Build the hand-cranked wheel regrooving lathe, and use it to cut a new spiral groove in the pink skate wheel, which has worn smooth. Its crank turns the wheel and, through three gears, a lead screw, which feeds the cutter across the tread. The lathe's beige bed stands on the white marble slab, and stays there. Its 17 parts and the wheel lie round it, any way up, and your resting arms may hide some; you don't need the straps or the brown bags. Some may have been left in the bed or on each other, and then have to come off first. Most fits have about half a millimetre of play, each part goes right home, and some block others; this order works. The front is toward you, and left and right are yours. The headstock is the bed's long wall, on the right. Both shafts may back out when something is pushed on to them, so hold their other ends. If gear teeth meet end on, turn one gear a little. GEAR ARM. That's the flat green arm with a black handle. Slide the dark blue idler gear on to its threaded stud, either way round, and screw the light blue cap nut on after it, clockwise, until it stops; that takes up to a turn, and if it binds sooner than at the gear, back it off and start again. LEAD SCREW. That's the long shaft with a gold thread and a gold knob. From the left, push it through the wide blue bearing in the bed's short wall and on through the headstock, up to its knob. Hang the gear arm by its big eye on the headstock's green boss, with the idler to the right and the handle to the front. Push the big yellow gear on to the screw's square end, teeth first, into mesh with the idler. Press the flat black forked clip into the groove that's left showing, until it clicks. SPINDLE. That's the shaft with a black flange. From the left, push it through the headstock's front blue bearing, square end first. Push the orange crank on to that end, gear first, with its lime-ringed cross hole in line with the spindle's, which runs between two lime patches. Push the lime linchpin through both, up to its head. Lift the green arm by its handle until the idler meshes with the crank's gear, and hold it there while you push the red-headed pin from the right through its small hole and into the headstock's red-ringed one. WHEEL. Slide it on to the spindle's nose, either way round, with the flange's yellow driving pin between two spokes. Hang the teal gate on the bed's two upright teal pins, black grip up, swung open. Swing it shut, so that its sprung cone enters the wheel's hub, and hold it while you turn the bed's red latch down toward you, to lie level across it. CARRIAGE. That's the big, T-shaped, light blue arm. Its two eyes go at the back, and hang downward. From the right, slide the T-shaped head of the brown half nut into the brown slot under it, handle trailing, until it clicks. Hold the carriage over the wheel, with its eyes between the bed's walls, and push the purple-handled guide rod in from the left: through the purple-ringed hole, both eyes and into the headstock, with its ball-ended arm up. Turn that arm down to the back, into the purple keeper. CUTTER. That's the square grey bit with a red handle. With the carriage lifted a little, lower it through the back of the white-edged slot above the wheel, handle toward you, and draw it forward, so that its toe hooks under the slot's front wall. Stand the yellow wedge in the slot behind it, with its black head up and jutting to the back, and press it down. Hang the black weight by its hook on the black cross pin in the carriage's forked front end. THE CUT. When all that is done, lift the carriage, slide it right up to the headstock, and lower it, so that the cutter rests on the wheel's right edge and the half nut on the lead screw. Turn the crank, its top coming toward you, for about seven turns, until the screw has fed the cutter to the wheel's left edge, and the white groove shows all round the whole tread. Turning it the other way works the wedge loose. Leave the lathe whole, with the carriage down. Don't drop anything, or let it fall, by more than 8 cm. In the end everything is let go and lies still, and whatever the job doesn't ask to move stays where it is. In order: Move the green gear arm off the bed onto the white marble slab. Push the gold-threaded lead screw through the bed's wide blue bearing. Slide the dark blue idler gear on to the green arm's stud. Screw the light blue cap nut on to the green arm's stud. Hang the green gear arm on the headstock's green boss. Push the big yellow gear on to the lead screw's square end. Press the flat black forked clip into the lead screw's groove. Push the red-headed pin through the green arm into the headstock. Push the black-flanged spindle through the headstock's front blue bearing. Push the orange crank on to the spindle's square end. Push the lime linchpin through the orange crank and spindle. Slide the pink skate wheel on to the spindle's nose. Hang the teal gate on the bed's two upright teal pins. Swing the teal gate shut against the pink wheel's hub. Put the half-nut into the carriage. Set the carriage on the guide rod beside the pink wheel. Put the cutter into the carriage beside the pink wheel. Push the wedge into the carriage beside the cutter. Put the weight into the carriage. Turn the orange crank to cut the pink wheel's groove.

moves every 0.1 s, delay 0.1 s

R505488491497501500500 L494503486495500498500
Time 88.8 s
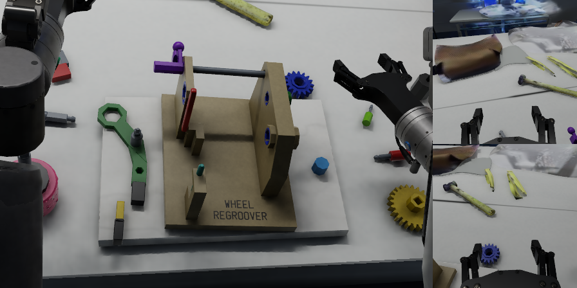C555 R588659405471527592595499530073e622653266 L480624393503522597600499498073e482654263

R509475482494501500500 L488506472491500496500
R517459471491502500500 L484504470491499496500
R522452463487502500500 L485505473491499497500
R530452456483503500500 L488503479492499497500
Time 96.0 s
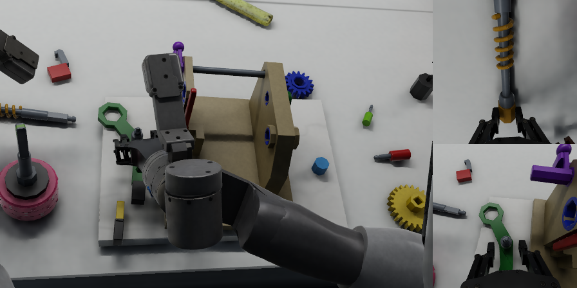C555 R509679372479565573596500528036e601641304 L434688385480598500499500400024e462597310

R503495490
R501500495
R501502499
R500502499
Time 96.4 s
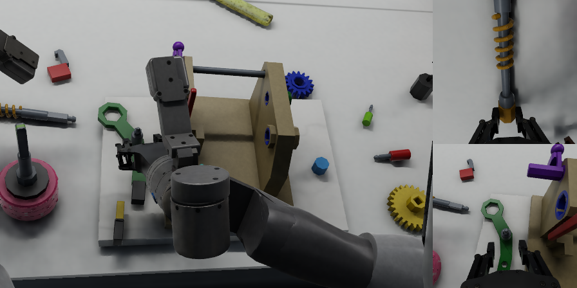C555 R509677369478565573596500528036e602642303 L434688385480598500499500400024e462597310

R500502499
R500502499
R500502499
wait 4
R500502502500500500495
R499504504500500500495
R499502504
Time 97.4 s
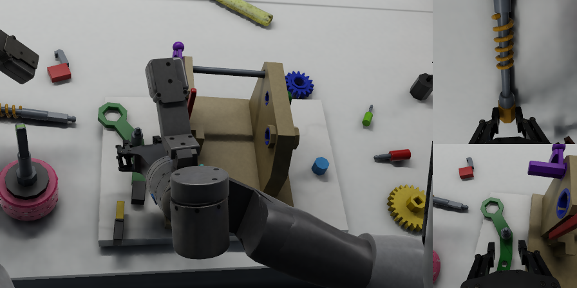C555 R509678369479565573596500528034e602642303 L434688385480598500499500400024e462597310

R500499503
R500498502
R500498502
R500498502
R500498502
R500498501
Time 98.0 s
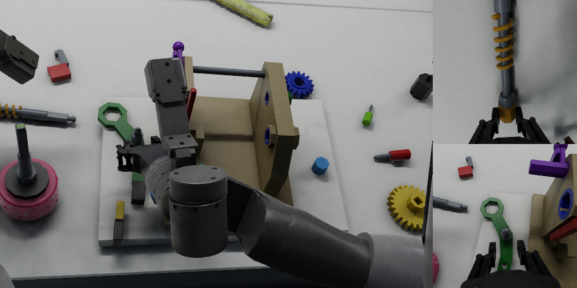C555 R509678370479565573596500528032e601642303 L434688385480598500499500400024e462597310

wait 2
R498505507
R497510514
R497512515
R497510512
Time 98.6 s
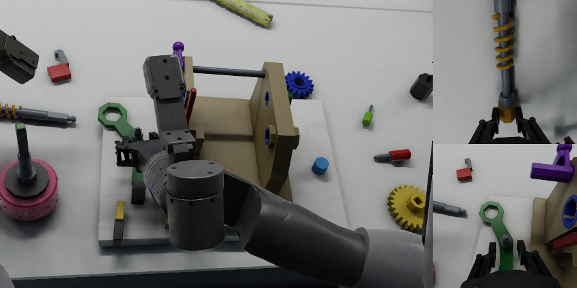C555 R508681373478565573596500528032e601641304 L434688385480598500499500400024e462597310

R498505506500501500468
R499502502500501500468
R499500500500500500480
R499500500500500500483
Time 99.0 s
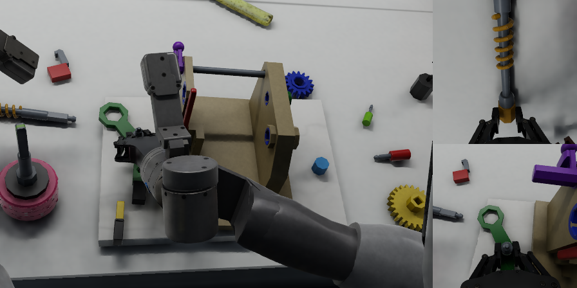C555 R508683375479565573596500528017e599640304 L434688385480598500499500400024e462597310

R499500500500500500483
R499500500500500500483
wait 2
R498484500502498501490
R497469500505496502490
R495449503506494505490
R495439505506492507490
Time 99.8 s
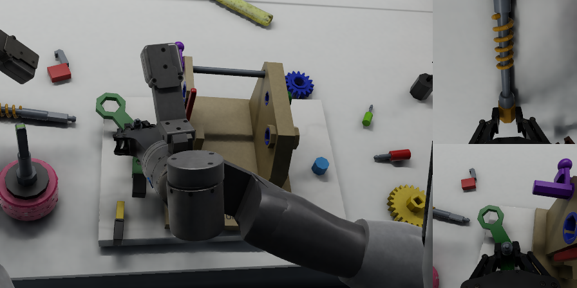C555 R507675375475562574595501531017e601639306 L434688385480598500499500400024e461597309

R500437509507492508490 L505490498503499500490
R506443509507492507490 L509479496507499500490
R519451512507494505490 L516464495513499500490
R529454515507495504490e534496502 L524457495516499500490
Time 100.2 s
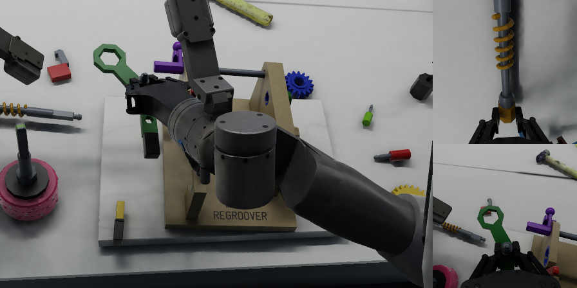C555 R508652378461552576590506542017e610636310 L437684383480598506501506400024e453591304

R539466518506497502490e537497497 L540455491518500500490e464467462
R545476519505499501490 L550456489520499500490e473474465
R554488521504502500490 L555464488519499500490
R559493522503504499490 L555472490518499500490
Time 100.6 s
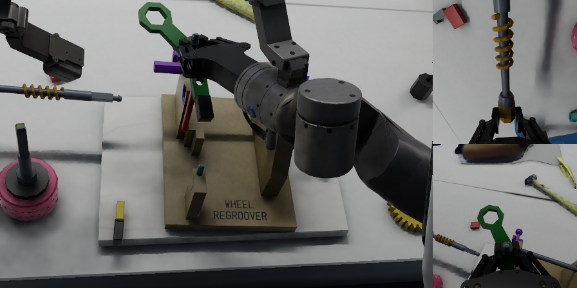C555 R523640385457545578588505546017e625634310 L452668379479593529505531405024e439581290

R564504522502505497490 L546481496516500500490
R567510521501505496490 L535489500513500500490
R568519517500505495490e540493477 L517496501507500500490
R565524514499505494490e536493476 L506498501
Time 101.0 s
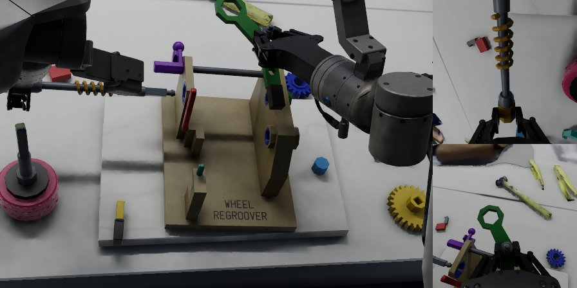C555 R548641394463544582591500541017e643629305 L469662376479586546506549413024e436582286

R558533507496503493490 L499497503
R553535504495502492490 L498496503
R546540498494500492490 L499496503
R539543494493499493490 L499496503
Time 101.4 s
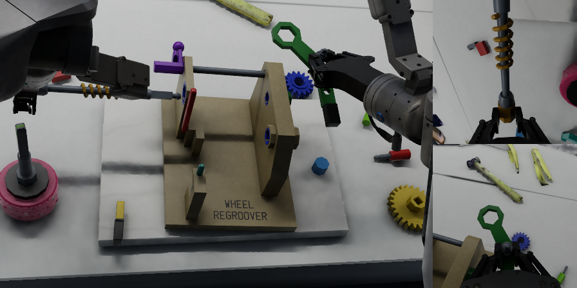C555 R570653397470551580592493539017e655625297 L470663376480586547506549413024e436582286

R530549488491498496490 L499497503
R522552485490498498490 L499498503
R512548485491500502490e502507487 L499498502
R505541487492502504490e497512488
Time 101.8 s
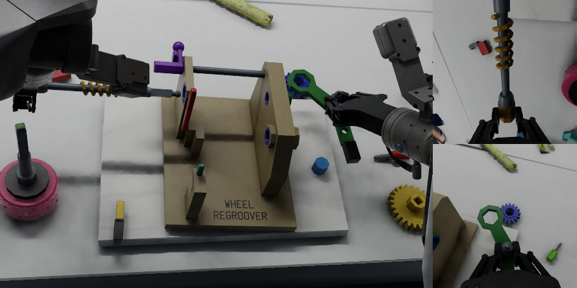C555 R580672392470561573591494542017e661622292 L469662377479585548506550413024e436582286

R500530492495502504490
R500521497
R500511499
R500506498
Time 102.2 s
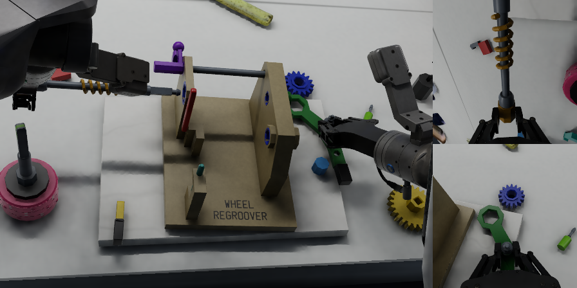C555 R581682390469564570591500540017e660626290 L469662377479585548506550414024e436582286

R500502499
R500502499
R500502499
R500502499
R500502499
R500502499
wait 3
R500501499500500500516
R500500499500500500516
R500500499499500500514
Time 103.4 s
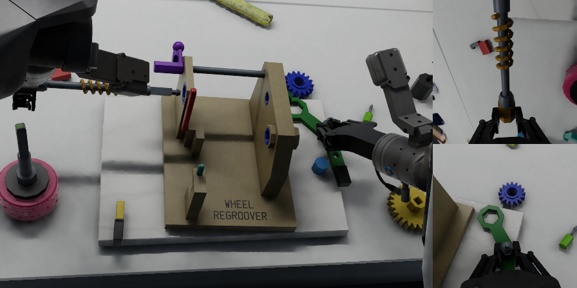C555 R580683390469564570591500540023e660626289 L469662377479585548506550414024e436582286

hold
R503492498
R505486493
R508485485
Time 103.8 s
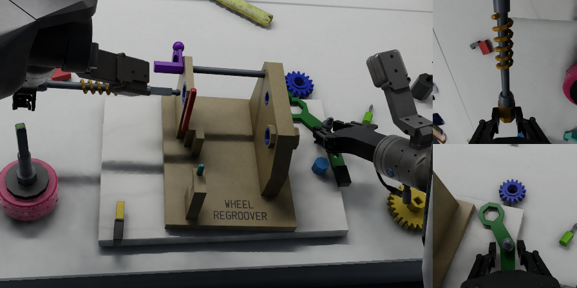C555 R581682389469565570592501540032e661625289 L469662377479585548506550414024e436582286

R510485482500502500500
R507484490501491492500
R503482498503479485500
R504475508506471480536
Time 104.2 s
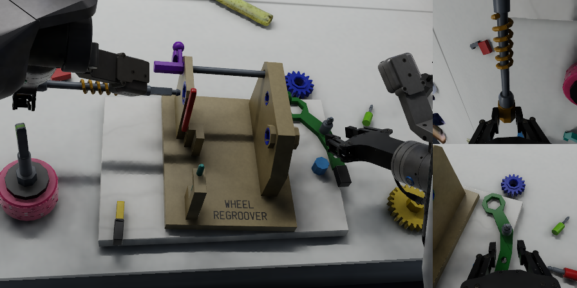C555 R584677383468567567587494548032e665619287 L469662377479585548506550414024e436582286

R502472509506466477536
R501473515507465476525
R499475519508465476507
R497480522508465476500
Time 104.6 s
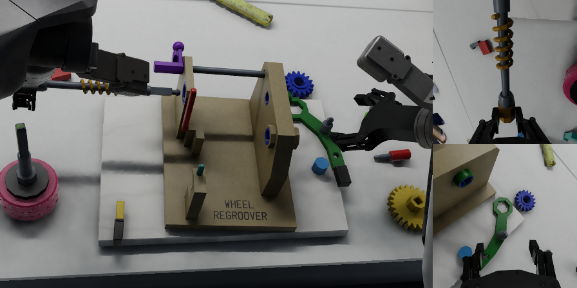C555 R583669385460574554547466582067e667607296 L469662377479585548506550414024e436582286

R495481525507465477500
R493486526507465478500
R492489528508465478500
R491495527507465478500
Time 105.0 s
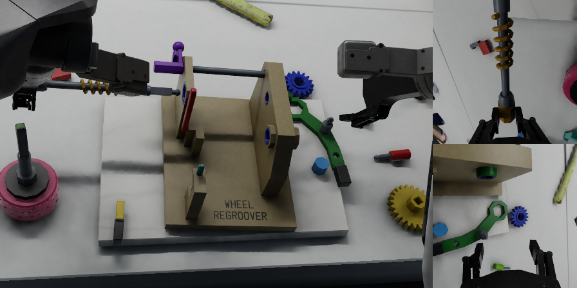C555 R581665394462583540486452586068e661599309 L469662377479585548506550414024e436582286

R490498527507465478500e465493533
R490504527507465478500e461495531
R489508525506465478500
R491513523507465477500
